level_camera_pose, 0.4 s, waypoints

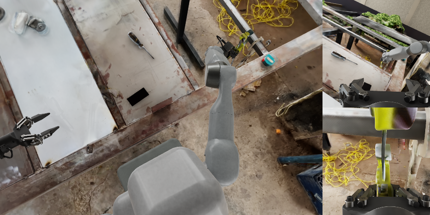R 477 1226 745, 63 60 49, 62 0 -79, 28. L -383 756 176, 76 32 57, 65 -40 -65, 88. Camera 1103, 0 96 28, 100 0 0
R619807436563560549562500421028 L404689294576532557565460435088

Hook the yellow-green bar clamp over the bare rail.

R622807438563560549562500421000 L404689294576532556565460435089
